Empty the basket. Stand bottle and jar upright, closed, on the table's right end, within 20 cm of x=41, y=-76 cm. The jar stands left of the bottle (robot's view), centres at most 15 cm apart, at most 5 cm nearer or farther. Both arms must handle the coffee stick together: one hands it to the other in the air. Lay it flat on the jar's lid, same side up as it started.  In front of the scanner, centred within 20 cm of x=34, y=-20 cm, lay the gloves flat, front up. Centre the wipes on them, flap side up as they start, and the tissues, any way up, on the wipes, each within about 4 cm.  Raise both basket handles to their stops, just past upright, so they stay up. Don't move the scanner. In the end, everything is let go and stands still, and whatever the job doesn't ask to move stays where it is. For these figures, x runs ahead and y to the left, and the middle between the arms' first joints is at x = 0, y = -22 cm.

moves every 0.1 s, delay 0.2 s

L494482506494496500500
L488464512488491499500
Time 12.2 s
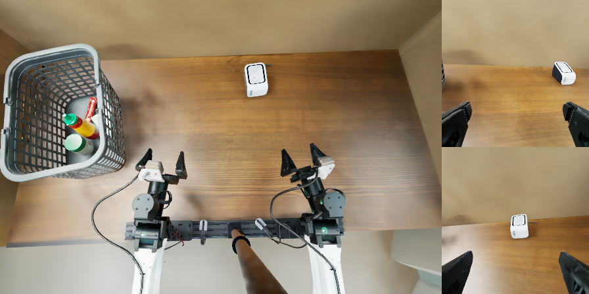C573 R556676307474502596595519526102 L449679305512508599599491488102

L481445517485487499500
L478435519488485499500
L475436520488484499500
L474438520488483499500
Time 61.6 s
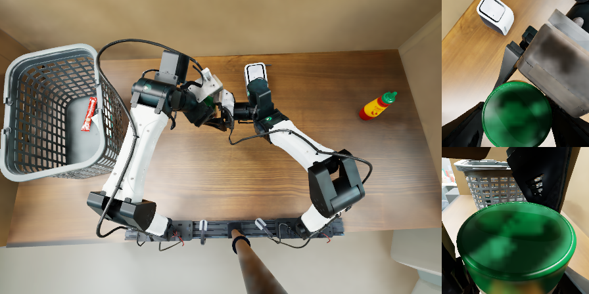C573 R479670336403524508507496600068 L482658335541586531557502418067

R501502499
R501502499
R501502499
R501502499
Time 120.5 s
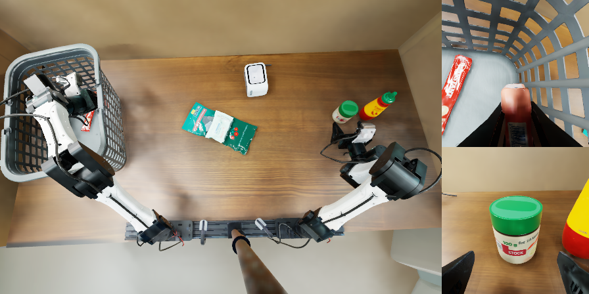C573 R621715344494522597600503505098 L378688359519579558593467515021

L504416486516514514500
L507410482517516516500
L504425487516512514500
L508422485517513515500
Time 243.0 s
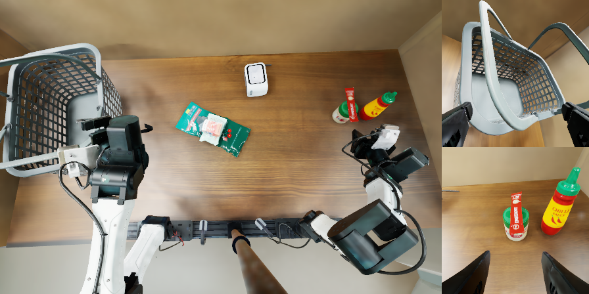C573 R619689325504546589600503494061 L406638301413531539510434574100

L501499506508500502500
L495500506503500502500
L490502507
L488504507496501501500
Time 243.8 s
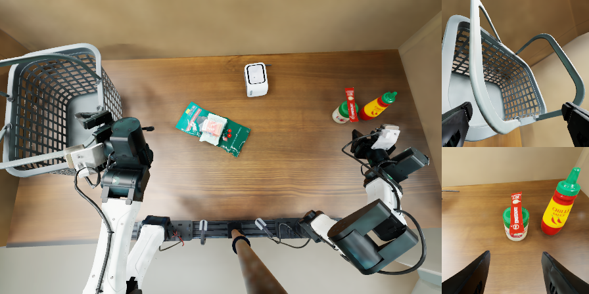C573 R619689325504546589600503494061 L404637305411519542513423562100

L494506511497504499500
L494507511497504499500
L494507512496504499500
L497508511496504499500
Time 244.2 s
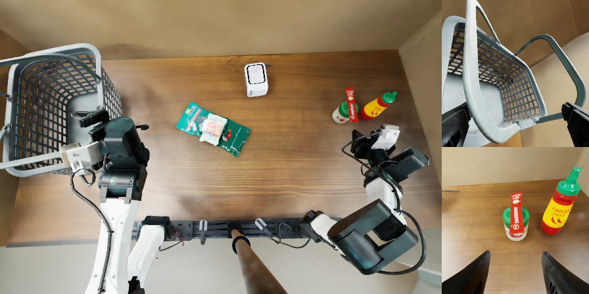C573 R619689325504546589600503494061 L402636306411518542513422562100

L500507509497504499500
L501506508497504498500
L501506507498503498500
L501505507498503498500
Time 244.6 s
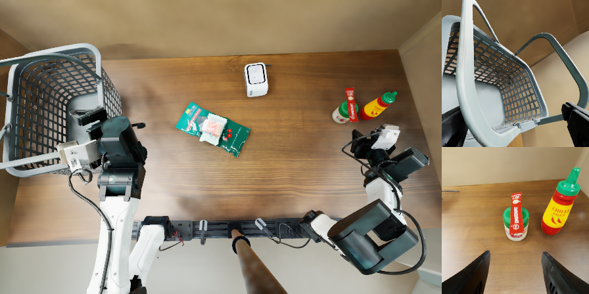C573 R619689325504546589600503494061 L401637307411519542514423563100

L500504507499503498500
L500503505
L501501503
L501500502
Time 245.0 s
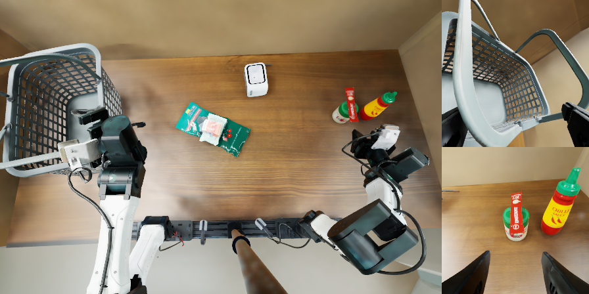C573 R619689325504546589600503494061 L401638309412521544514424564100

hold
hold
L500498500
L500498499
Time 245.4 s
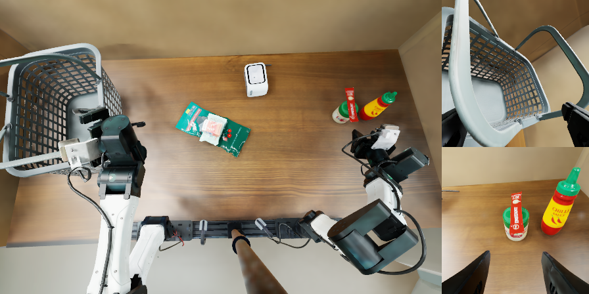C573 R619689325504546589600503494061 L401639309413521545514425564100

L500498499
L500497499
L500497499
L500497500
L500497500
L499497500
L500498500
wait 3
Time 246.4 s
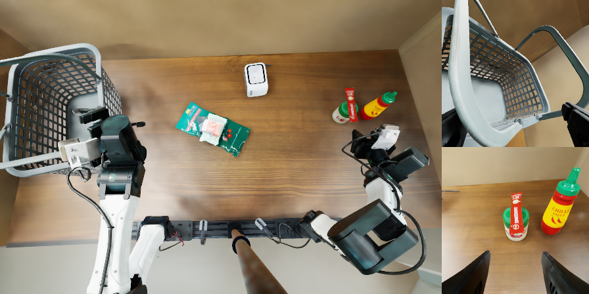C573 R619689325504546589600503494061 L401638309413522545514424564100

L500492501499499501500
L499485503497500502500
L499477511491501506500
L499474517485502509500
L497474524479503512500
L497476527476504513500
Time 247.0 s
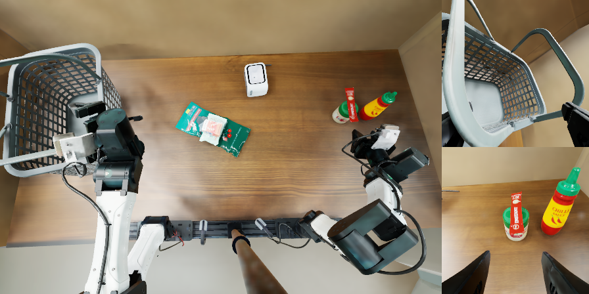C573 R619689325504546589600503494061 L401631313413520544516427567100

L496480530474504514500
L494483531473504514500
L494487534473504514500
L494490536473504514500
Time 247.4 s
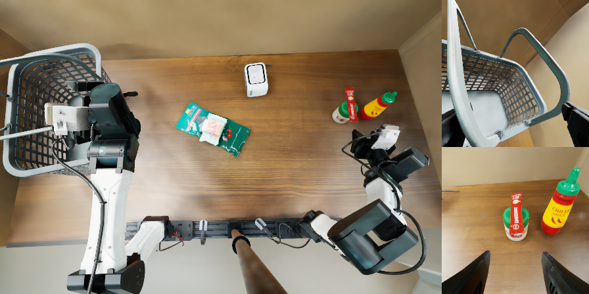C573 R619689325504546589600503494061 L400624323412519543527446580100

L495495537474504514500
L496500534476504513500
L497502525480503510500
L498503520483503509500
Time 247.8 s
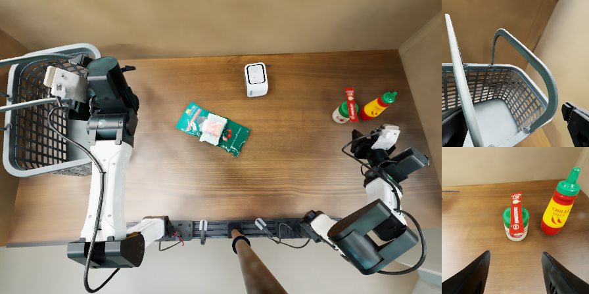C573 R619689325504546589600503494061 L399621334411518542534466587100

L498503517486503507500
L498504516487502507500
L498503514489502505500
L499504512490502505500
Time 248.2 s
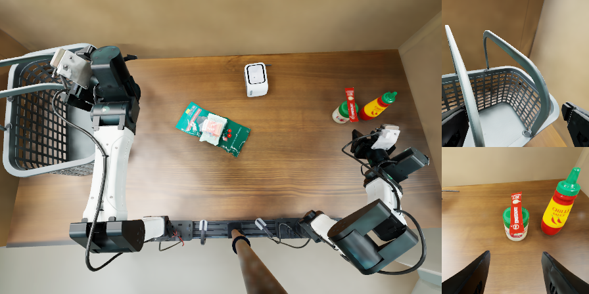C573 R619689325504546589600503494061 L398623341411517542539482590100

L499503510492502504500
L499504510492502504500
L499504511493502504500
L499505511493502504500
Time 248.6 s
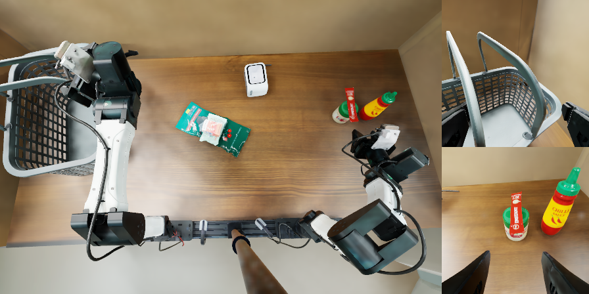C573 R619689325504546589600503494061 L398624345411517541540491591100

L499504508494501503500
L499503506495501502500
L499502505496501501500
L500502504497501501500
